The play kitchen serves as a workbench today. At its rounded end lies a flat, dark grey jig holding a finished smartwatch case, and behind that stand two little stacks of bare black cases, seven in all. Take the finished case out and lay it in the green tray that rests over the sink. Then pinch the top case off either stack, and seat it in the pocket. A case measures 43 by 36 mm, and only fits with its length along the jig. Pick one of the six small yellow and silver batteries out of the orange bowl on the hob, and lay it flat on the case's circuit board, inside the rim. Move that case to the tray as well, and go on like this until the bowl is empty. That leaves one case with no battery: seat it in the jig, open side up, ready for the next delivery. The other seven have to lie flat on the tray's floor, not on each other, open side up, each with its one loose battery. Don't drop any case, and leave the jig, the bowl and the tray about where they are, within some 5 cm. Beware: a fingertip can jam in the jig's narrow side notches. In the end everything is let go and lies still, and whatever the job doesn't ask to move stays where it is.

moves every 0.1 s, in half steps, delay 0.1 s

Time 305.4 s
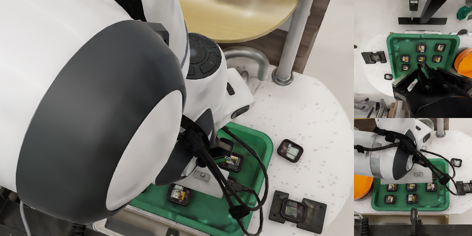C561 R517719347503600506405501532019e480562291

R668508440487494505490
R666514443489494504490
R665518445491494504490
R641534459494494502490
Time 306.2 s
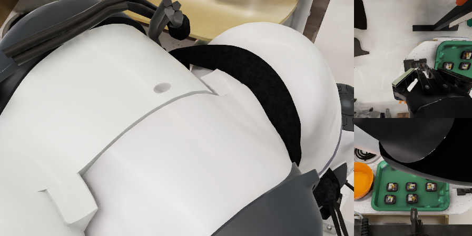C561 R550729330499600500406499533019e496573283

R521516520499494498490
R521504520499494498490
R522496517499494498490
R521492516499494498490
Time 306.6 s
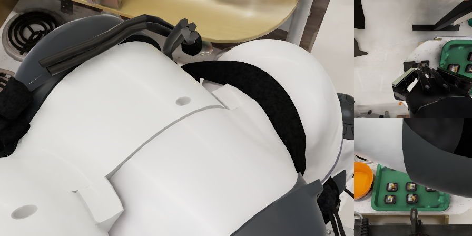C561 R550733331499600500406499533019e498577284

R518492514499494498490
R518492513499494498490
R518492513499494498490
R518492513499494498490
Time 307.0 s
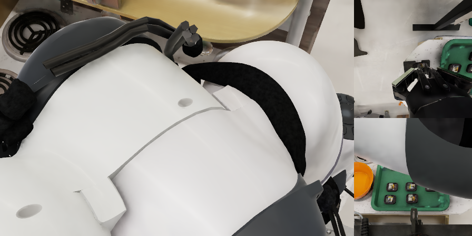C561 R550733331499600500406499533019e498578284

R518490513499494498490
R518490513499494498490
R518490513499494498490
R514492509
R510494505
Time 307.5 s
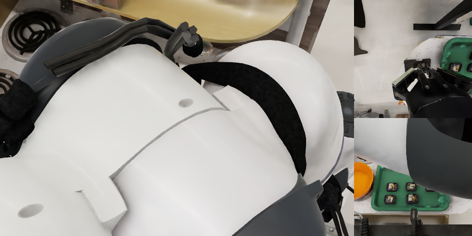C561 R552732332500600500405500531018e498578284

R504496500
hold
R500500496
R500500496
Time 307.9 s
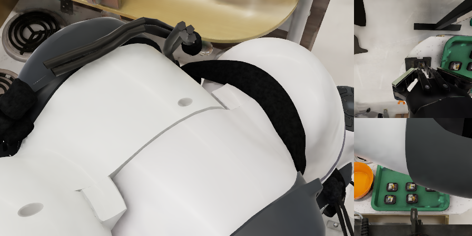C561 R552732333499600500405499530018e498578284

R500500496
hold
hold
hold
hold
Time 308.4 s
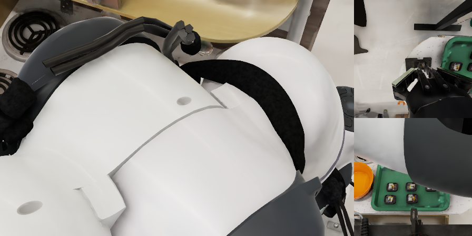C561 R552732332500600500405500530018e498578284

hold
R500500500500500500536
R500502500500500500536
R503510501500500500535
R505516502500500500526
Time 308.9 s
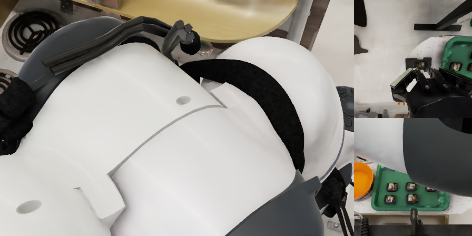C561 R552732332500600499405500530036e498578284

R505518502500500500517
R506518504500500500509
R504514505
R504512505
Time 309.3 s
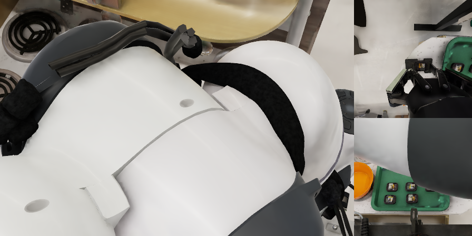C561 R552734332499600499405500530054e498580285

R504508505
R506506504
R506504504
R506504504
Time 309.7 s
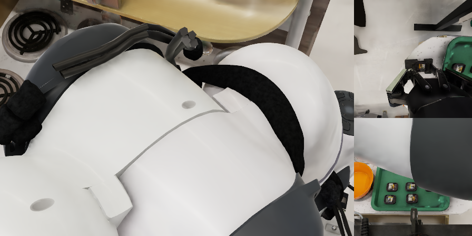C561 R552735332499600499405500530054e498580285

R504502505
R503502503
R503502503
hold
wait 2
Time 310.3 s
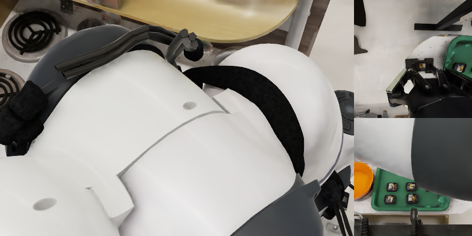C561 R553735332500600499405500530054e499581285

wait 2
R500500500502500499495
R497500499502500499495
R497500499502500499492
R491500499
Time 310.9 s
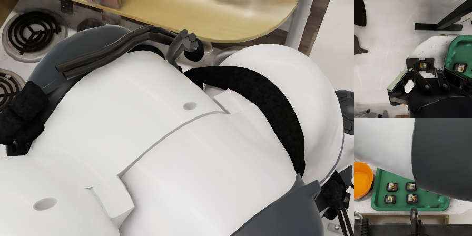C561 R553735332500600499405500530048e499581285

R491500499500500500486
R493500498500500500489
R487494494500500500491
R483486489500500500492
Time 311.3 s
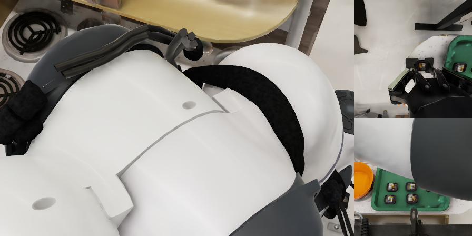C561 R553735332500600499405500530043e498580285

R483476489500500500493
R483464489500500500493
R481452490
R482440492
R455428494
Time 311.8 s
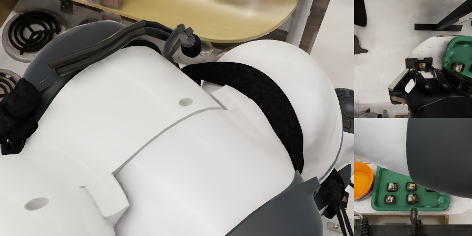C561 R552732332500600499405500530043e497578285

R430420495500504500490
R381430496501508502490
R347444499500512500490
R331468496502514499490
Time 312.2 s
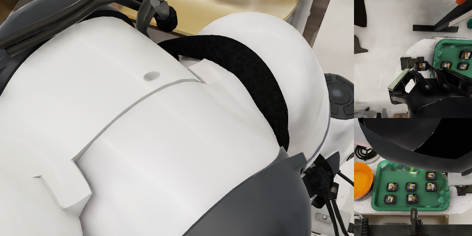C561 R542726334500600499405500530043e493571286

R333486494502516499490
R373512487502514499490
R414530484502514499490
R461532481501512497490
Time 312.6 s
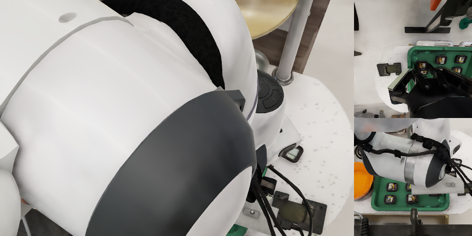C561 R519728335499600499405499532043e486567290

R490532485501512497490
R502524489501510497490
R505516496501510497490
R505510502501508497490
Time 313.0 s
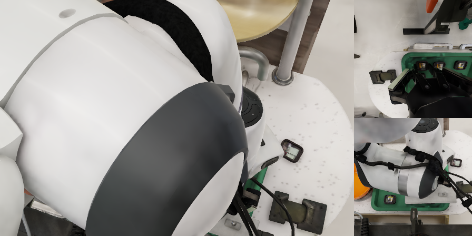C561 R517733333499600498406500533043e485569292

R507508506504508499490
R505506507504508499490
R505506507504508499490
R504504505504508499490
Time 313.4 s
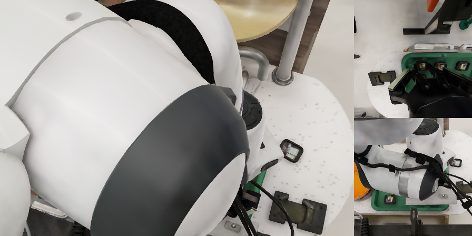C561 R517734333499600499406500533043e486570293

R504502505502508499490
R504502505502508499490
R504502505502508499490
R504502505502508499490
R504502505502508499490
R504502505501506497490
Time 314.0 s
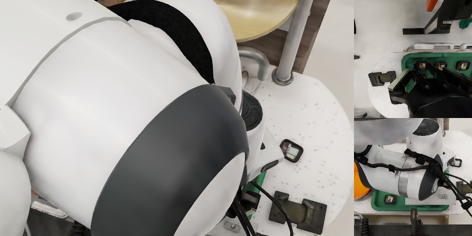C561 R517734333499600499406499535043e485571293

R504502505
R503502503
R503502503
hold
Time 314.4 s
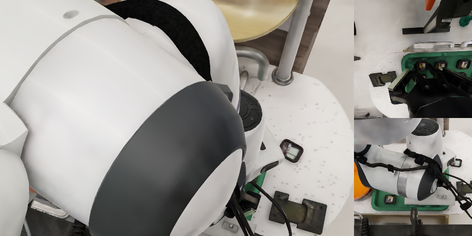C561 R518734333500600499407500537043e485571293

hold
hold
hold
R500502500500500500514
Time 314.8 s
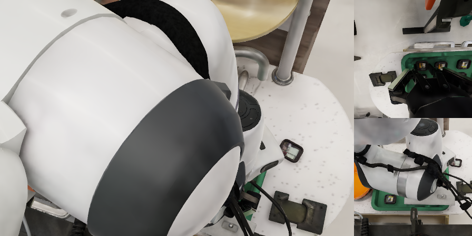C561 R518734333500600499407500537043e485571294

R500502500500500500508
R496496495500500500508
R489488489
R489474487
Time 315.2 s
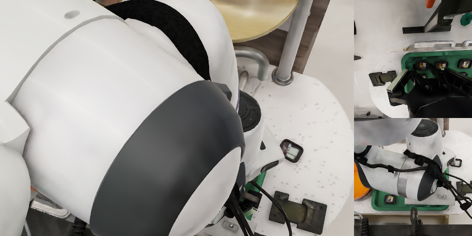C561 R518735334500600500407501537050e485571294

R489462487
R494448490
R497436493499498503500
R521432509499474503500
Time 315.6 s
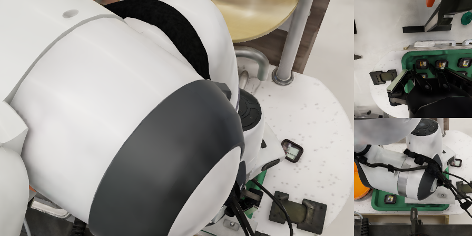C561 R520732336502600501407501536050e485570293

R538434522497448503500
R555446532495416504500
R567458541495394504500
R572472543495382504500
